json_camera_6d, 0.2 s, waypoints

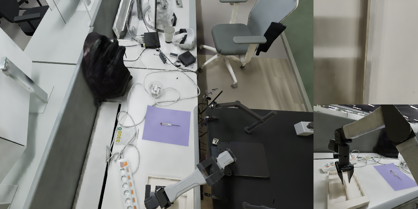R 89 515 973, 7 41 91, 5 -91 41, 33. Camera 1155, 0 -45 -89
{"arm": {"position": [0.089, 0.515, 0.973], "rotation": [-0.996, -0.018, 0.083, 0.051, -0.912, 0.407], "gripper": 0.033}}

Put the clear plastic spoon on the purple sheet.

{"arm": {"position": [0.115, 0.528, 0.915], "rotation": [-0.992, -0.127, 0.017, 0.124, -0.918, 0.377], "gripper": 0.033}}
